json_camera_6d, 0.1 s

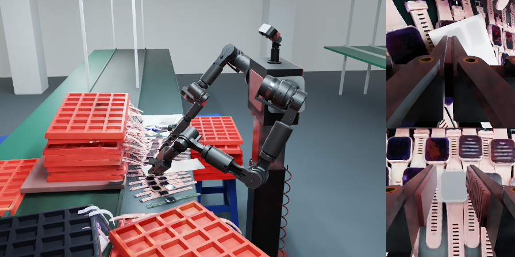R -163 109 2021, -61 72 31, 8 -34 94, 31. L -202 208 1828, -42 39 82, 11 -87 48, 0. Camera 855, 0 -94 -34
{"right": {"position": [-0.163, 0.109, 2.021], "rotation": [-0.785, -0.601, -0.153, 0.079, -0.341, 0.937], "gripper": 0.031}, "left": {"position": [-0.202, 0.208, 1.828], "rotation": [-0.898, -0.295, -0.326, 0.114, -0.872, 0.476], "gripper": 0.000}}

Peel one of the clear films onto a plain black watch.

{"right": {"position": [-0.163, 0.109, 2.021], "rotation": [-0.785, -0.601, -0.153, 0.079, -0.341, 0.937], "gripper": 0.027}, "left": {"position": [-0.202, 0.208, 1.828], "rotation": [-0.898, -0.296, -0.326, 0.114, -0.872, 0.476], "gripper": 0.000}}
